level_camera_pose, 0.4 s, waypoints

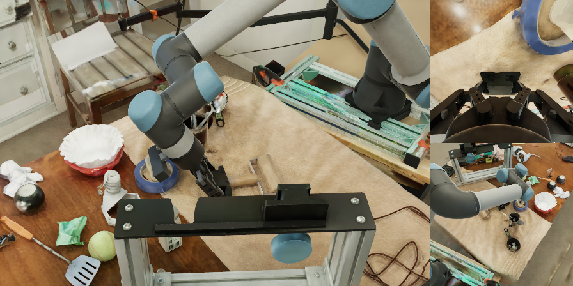R 1 874 844, 49 86 12, -24 0 97, 76. Camera 910, 0 67 75, 100 0 0
R500718461549586512476500597076

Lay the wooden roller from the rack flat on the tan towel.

R496711460549586512475500597076
